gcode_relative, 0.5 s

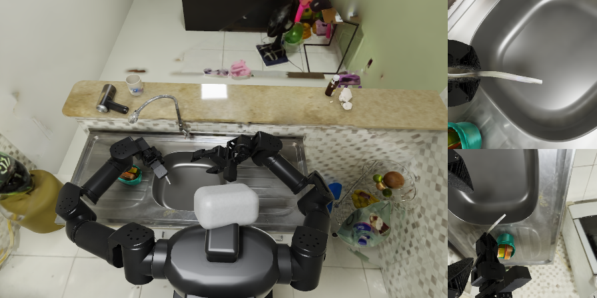R 432 124 324, 0 76 -65, 6 65 76, 92. L 511 330 190, 25 -3 -97, -61 77 -18, 9. Camera -172 -10 1349, 57 2 -82, 4 -100 0

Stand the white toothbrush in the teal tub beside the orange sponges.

T2 G91 G1 X-4.3 Y107.8 Z75.5 A17.5 B-17.5 C4.2 S3.7
